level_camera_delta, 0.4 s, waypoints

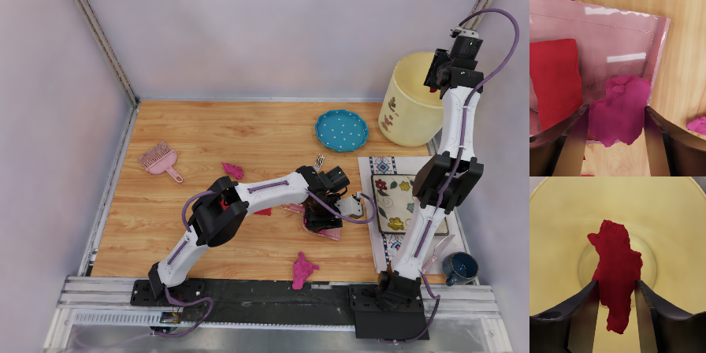R 505 688 737, 28 52 80, 94 0 -33, 34. L 148 921 376, 36 93 -7, -6 -5 -100, 50. Camera 966, -1 86 51, 100 2 0

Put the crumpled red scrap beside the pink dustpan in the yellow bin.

R505464509512498497493 L502491509503501494493
